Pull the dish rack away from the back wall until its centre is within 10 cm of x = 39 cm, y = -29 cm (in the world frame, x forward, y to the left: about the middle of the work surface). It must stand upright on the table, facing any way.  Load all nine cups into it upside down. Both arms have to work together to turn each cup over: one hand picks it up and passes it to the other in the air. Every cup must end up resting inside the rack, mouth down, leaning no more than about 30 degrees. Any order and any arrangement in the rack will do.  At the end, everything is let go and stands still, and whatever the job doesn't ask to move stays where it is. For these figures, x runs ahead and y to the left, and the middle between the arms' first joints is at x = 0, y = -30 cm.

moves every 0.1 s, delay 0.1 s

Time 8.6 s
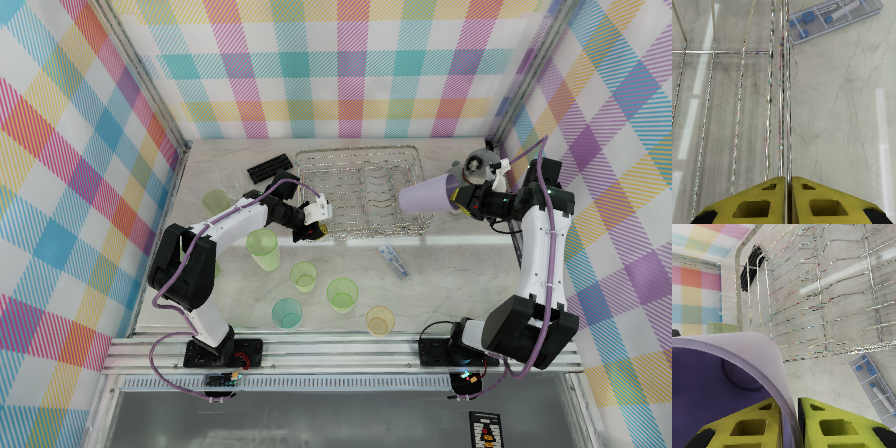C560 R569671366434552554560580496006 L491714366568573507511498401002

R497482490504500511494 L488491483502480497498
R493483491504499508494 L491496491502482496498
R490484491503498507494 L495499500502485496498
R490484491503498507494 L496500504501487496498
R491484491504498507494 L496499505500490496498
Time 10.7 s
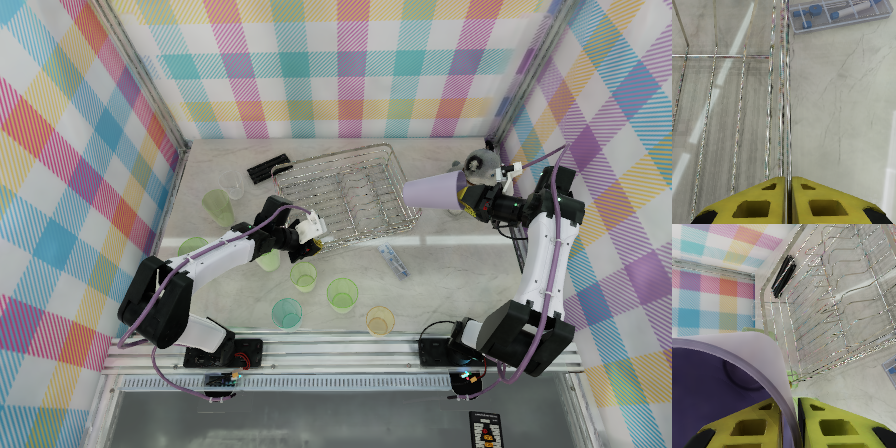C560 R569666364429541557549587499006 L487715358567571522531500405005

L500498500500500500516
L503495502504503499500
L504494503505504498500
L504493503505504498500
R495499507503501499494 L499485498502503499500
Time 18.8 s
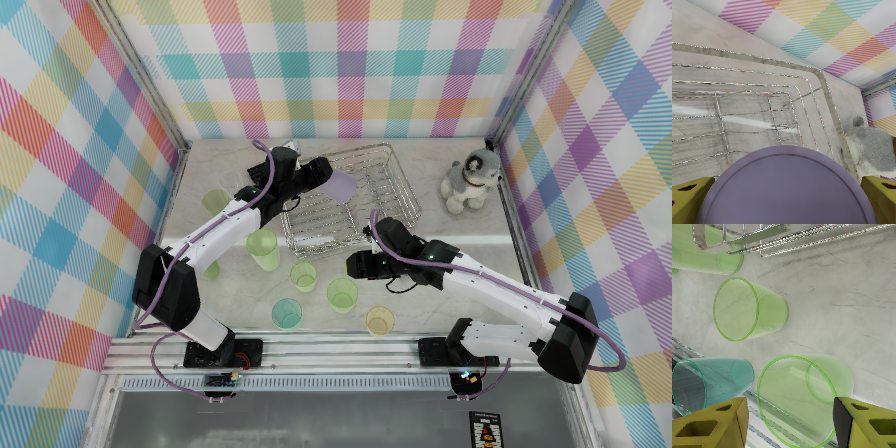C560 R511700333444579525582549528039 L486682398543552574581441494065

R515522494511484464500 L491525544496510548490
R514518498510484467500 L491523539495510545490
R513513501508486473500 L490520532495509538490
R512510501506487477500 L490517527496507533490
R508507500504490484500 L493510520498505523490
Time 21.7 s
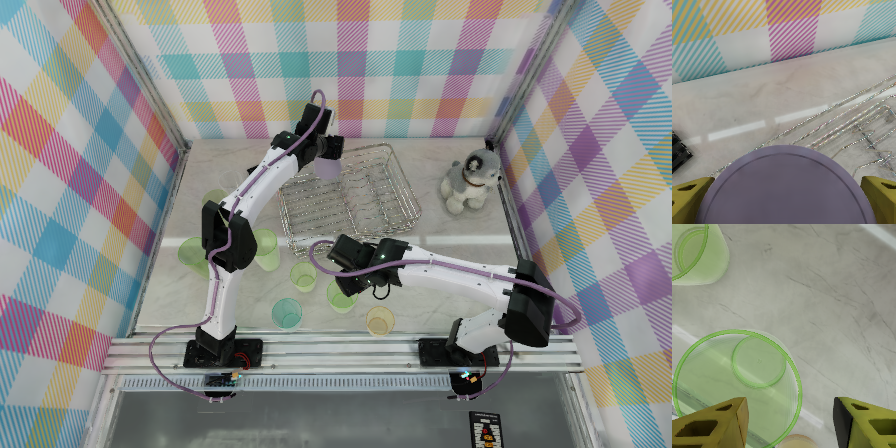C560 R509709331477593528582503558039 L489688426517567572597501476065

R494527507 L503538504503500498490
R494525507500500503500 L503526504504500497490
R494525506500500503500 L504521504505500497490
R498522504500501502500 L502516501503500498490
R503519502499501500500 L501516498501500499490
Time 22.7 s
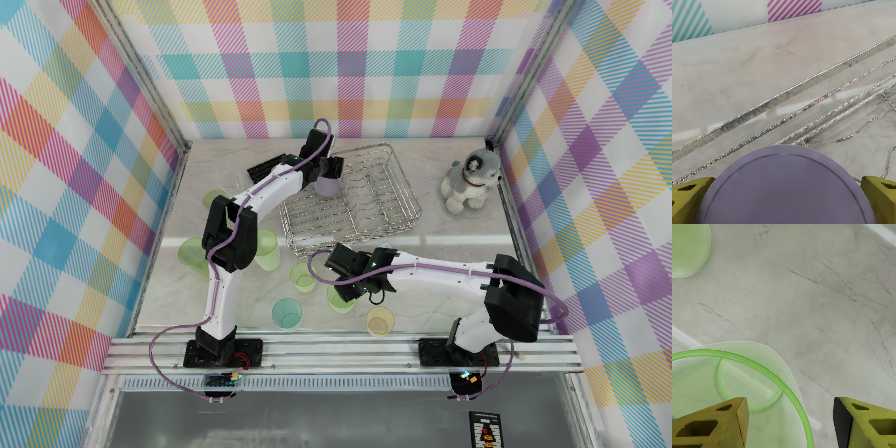C560 R508720331479594527581501558039 L489706425516569571597502476065

R502507502 L501504499
R502506502499501501460 L501502499501500499514
R500503502499501501460 L500502498500500500510
R499501501499500501483 L499502497499500500509
R501502499499500500495 L500499498
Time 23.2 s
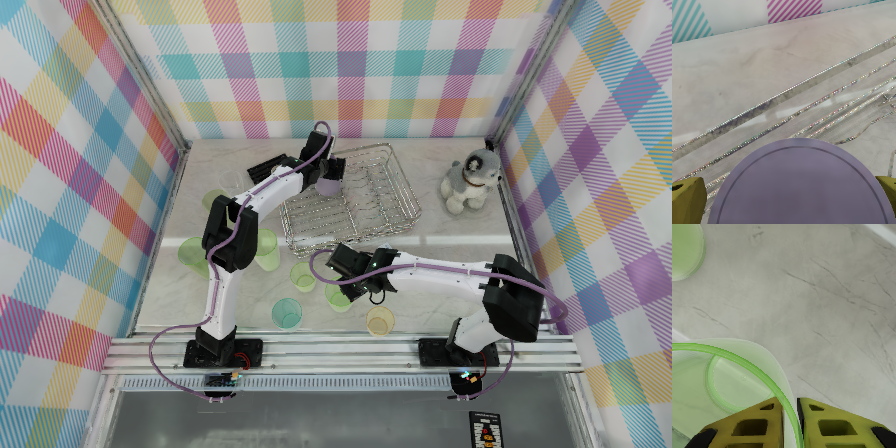C560 R508721332478594527582502558005 L489708425516568572597502476075

R500501499499499500495 L500497499
R500501499499500500495 L500497499
R503490494496500500495 L497491489498500500500
R505479489494500500495 L495484479497500501500
R498457491492506513495 L496466466498501496500
R489435495491513526495 L500446456499502490500
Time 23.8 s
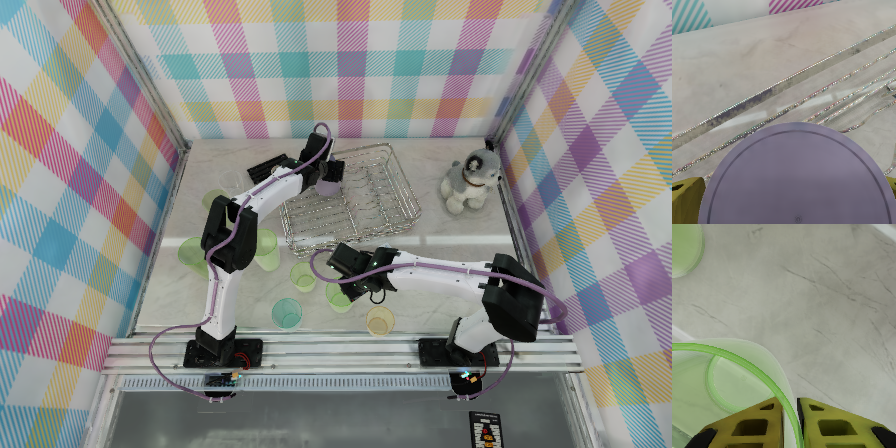C560 R509721330479595523582504558005 L487708422516570570597502477075

R483416504491520540495 L504425450502502476517
R479408510490523547495 L508415447503502463517
R480415520489522550495 L508424444499502455509
R478422530488519552495 L509432446497502450500
R479429540489515553495 L508443448493504449500
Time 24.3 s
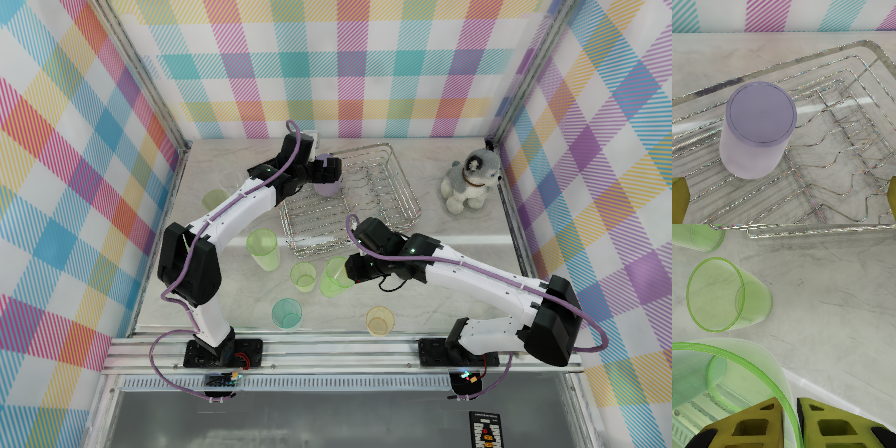C560 R508697338443579525582549530005 L487682401539558571592467477091

R482436544490511554495 L507449449491506449500
R485438543493506555495 L505452450490508449500
R487433542496503556495 L506452449490510449500
R489433539499501555495 L506457448490513450500
R491436536501499552495 L505460449490515452500
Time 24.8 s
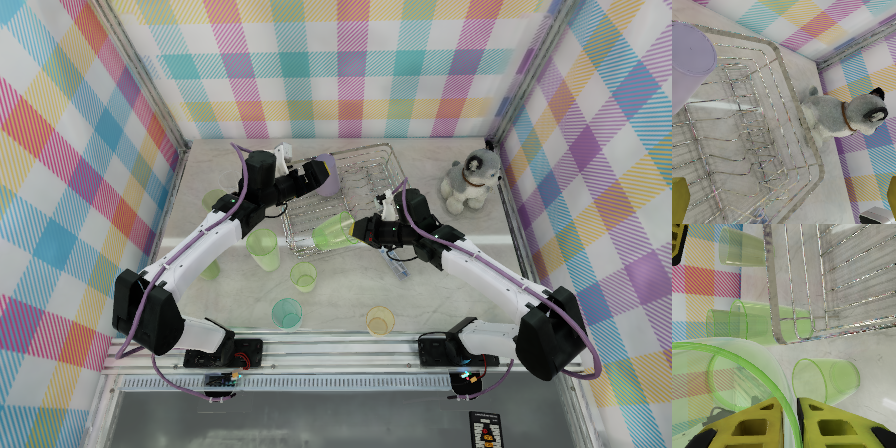C560 R508689356417546531550586506005 L486673383566540564562423484091

R492445528501498544495 L503467453491516456500
R494449522502498538495 L502472456491516459500
R495456516502499529495 L502476463493514465500
R497465512500500521495 L502479467494513470500
R498470506502500514495 L500483478495508479500
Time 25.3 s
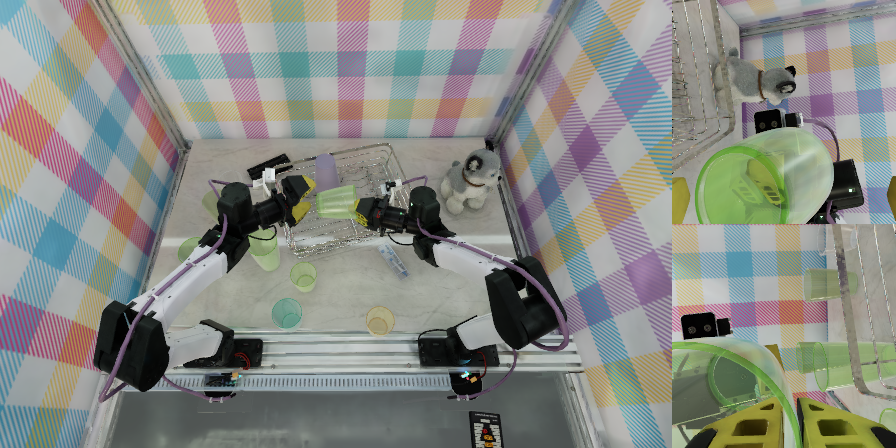C560 R507684369407511535510599495005 L486672367585512551515401498091

R498473501503499510495 L498489486495504485500
R499476499504499507495 L498488491498503491500
R499480498504499506495 L499489493501503494500
R499482498504499505495 L500488494502503496500
R499483498504499505495 L500489495503503497500
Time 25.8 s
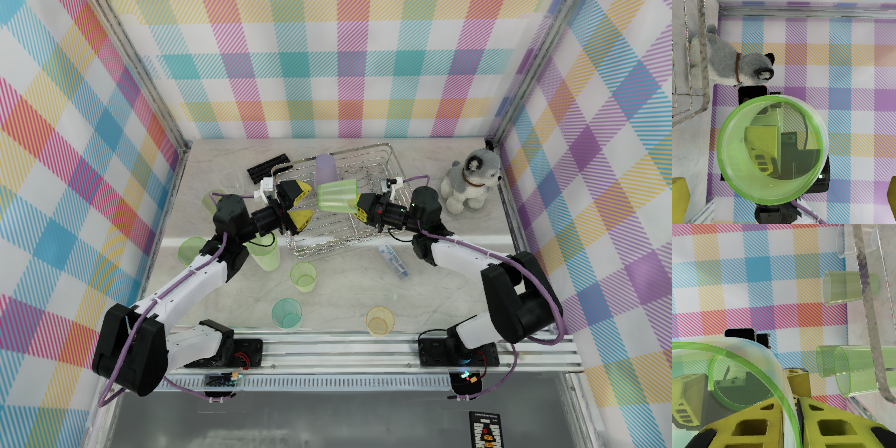C560 R507681370407506536505600494005 L485671365587506550504400505091

R499485498504499504495 L500490495503503498500
R499488498503499502495 L500490495504503498500
R499492499 L500492495503502499500
R499494499 L501494496503501499500
R500494500 L501497498
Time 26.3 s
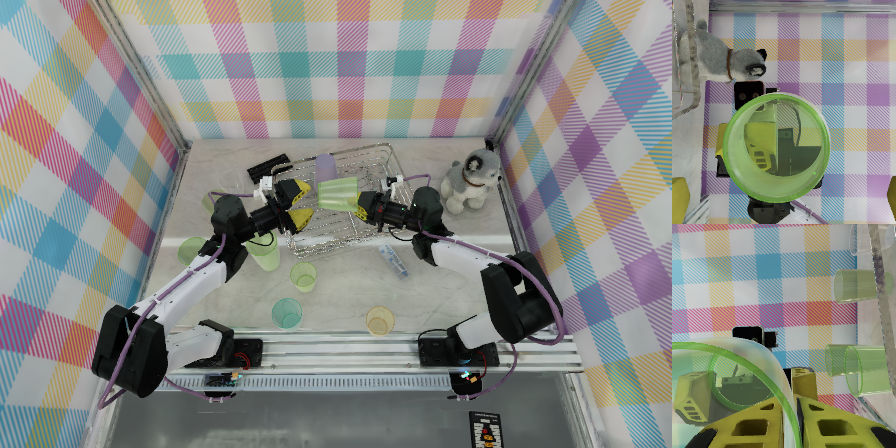C560 R506679369406503535502600496005 L485669363588503548502400502091

R500494500
R500494500 L501502500
R500494500 L500503500
R500494500 L500502501
R500495500
R500495500
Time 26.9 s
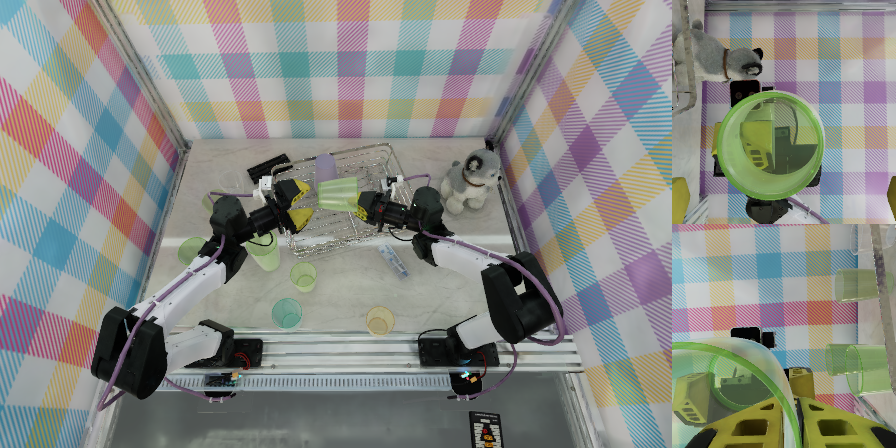C560 R506678369406503535501600496005 L485668363588502548501400502091

R499497501
hold
hold
R500503500
R500504500
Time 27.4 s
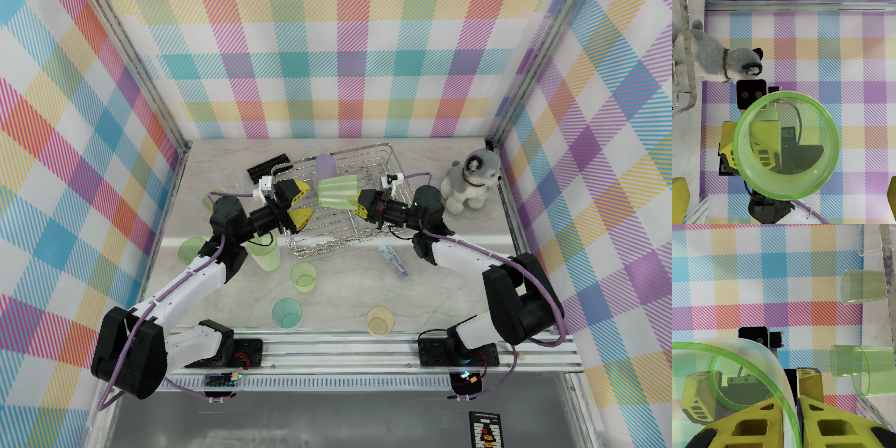C560 R506676369406501535501600498005 L485668363588502548501400502091

R500503500
R500502500
R500502500
hold
hold
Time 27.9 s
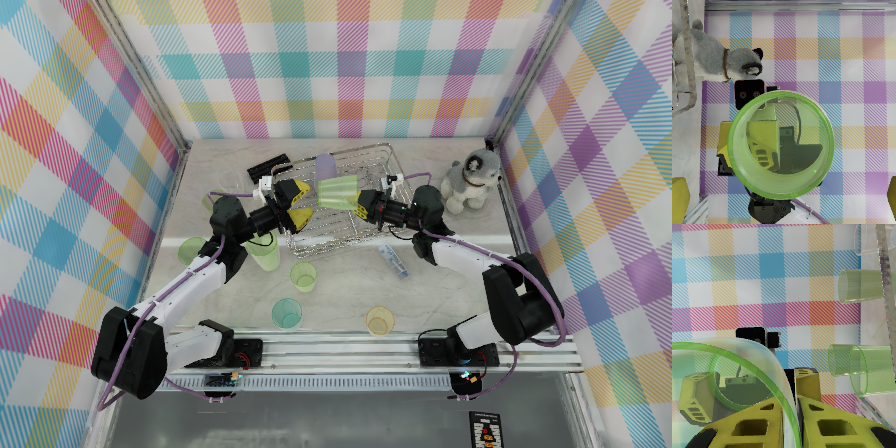C560 R506677369406502535501600497005 L485668363588502548501400502091

hold
R493501499500502500495 L499501502499498500500
R487501498500504500495 L498501504499495500500
R480501494500504500495 L499501502499497500500
R475501489 L500501500
R478501488500501500495 L501501499
R482501488500499500495 L501501498
R491501494
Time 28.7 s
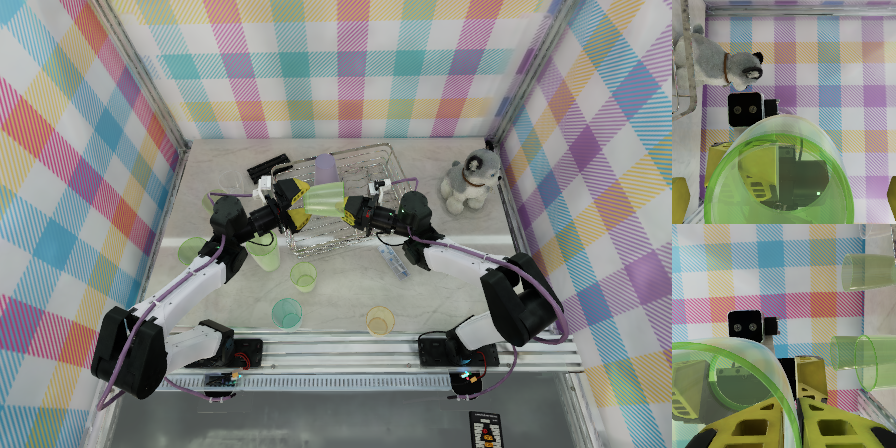C560 R498677364406502533501600497005 L485668364587502550501400502091

R496501498
R499501501
R499501502 L500501499
R499502502 L499501499499499500460
R499502502 L499501499499500500460
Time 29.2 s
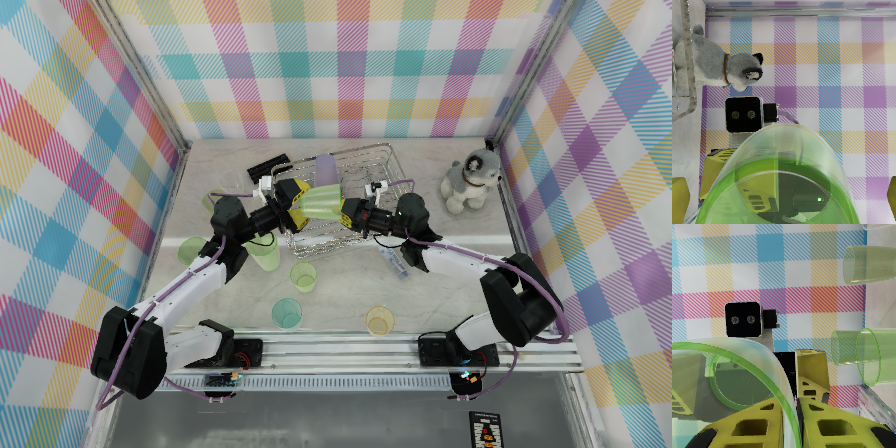C560 R497677363405502532501600497005 L485668364586502550501400502082

R499501501 L499502498499500500460
R499503501 L499500499500500500460
R499503501 L500500499500500500460
R500503502 L500499499501500500460
R500503502
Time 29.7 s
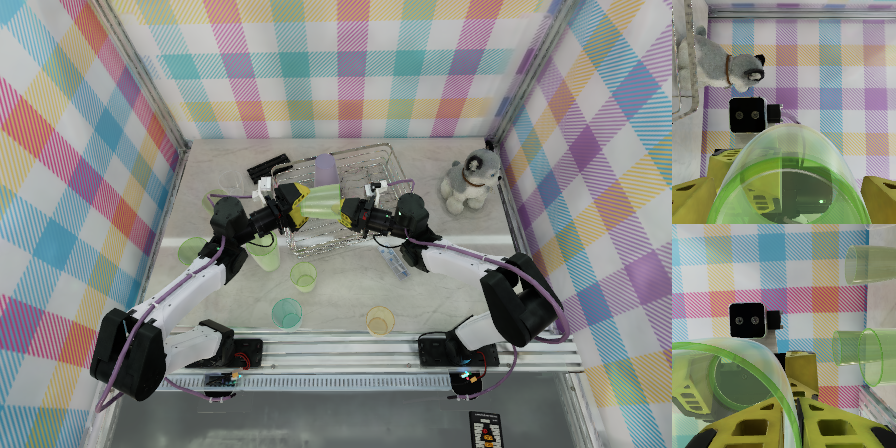C560 R496676363405502532501600497005 L485669364586503551501400503066

R500503502
R501503502
R501503502
R501503502
R501503502
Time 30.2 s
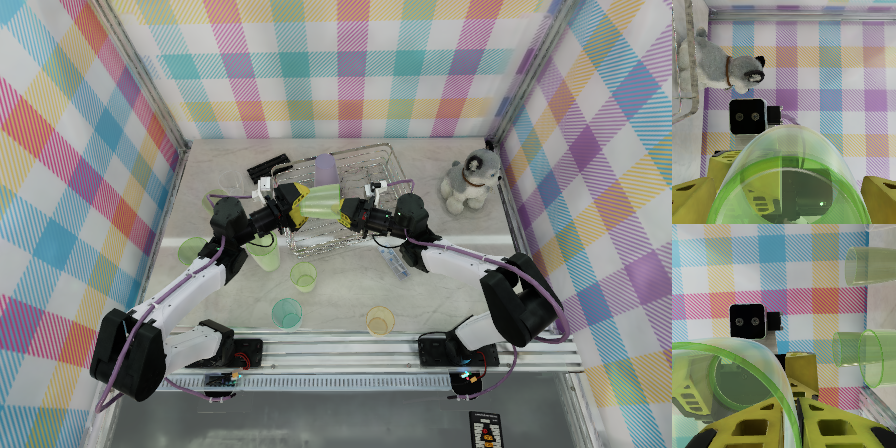C560 R496676363405502532501600497005 L484669364586503552501400503066

R501503501
R501503501
R501503501
R501503501
R501503501
R501502501
R501502501
R501502501
R501502501
R501502501
R501502501
R501502501
R501502501
hold
R500501500500500500527
R500501500500500500527
R499501499500499500520
R498500495500496500500 L499499502
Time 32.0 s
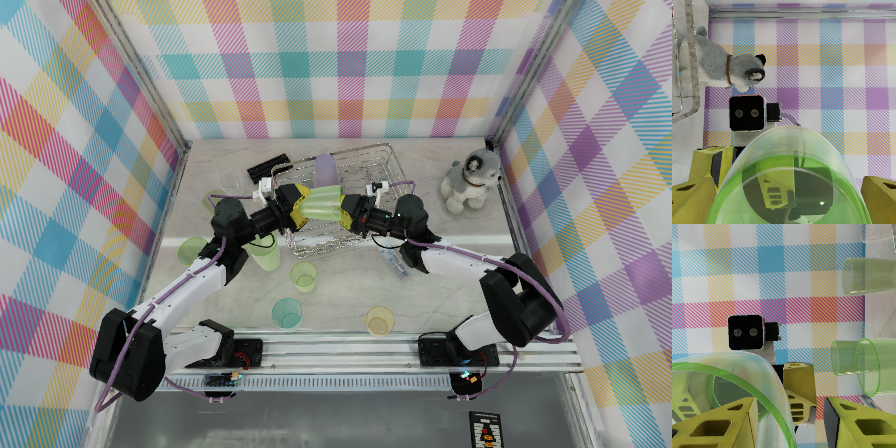C560 R497677364407502536501600497031 L485669363586503551502400502066

R497499494500495500500 L498499502
R497499494500495500500 L498499502
R500499492500494500500 L498499502
R503499490500493500500 L499499502
R509500491500494500500
